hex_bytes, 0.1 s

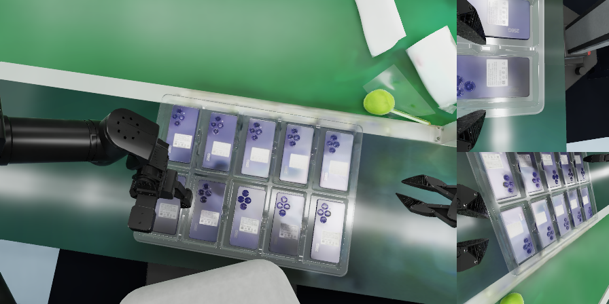R 418 876 55, -62 71 34, 49 1 87, 29. L -167 960 22, -6 94 -33, -99 0 17, 92. Camera 1011, 0 99 16, 100 0 0

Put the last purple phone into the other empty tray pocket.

800800800800800800ADA7F984E7E0800800800000
